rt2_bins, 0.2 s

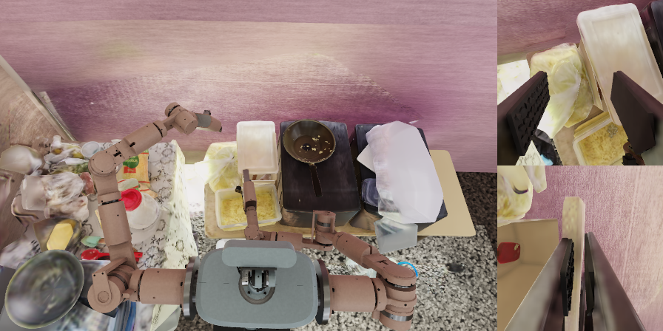R 548 53 247, 99 15 -8, 8 -1 100, 7. L 667 195 433, 40 -30 -86, -26 -94 21, 50. Camera -94 19 1506, 48 2 -88, 3 -100 0

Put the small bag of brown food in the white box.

0 128 126 124 128 131 126 255 128 128 128 128 128 128 99
